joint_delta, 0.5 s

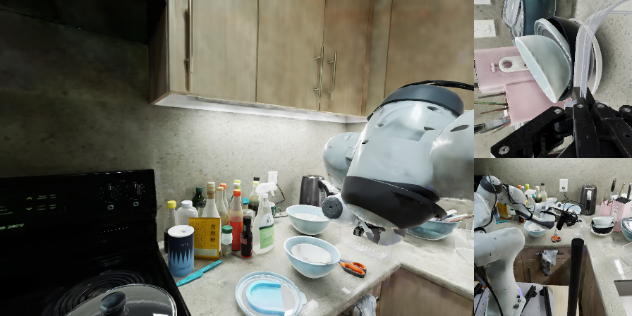R joints 34 70 -66 -110 -46 169 40, 613 -391 121, 18 -91 -37, -7 36 -93, 4. Camera 135 470 459, 88 -46 -10, -46 -89 2

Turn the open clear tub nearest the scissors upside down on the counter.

R504500499496500501501526
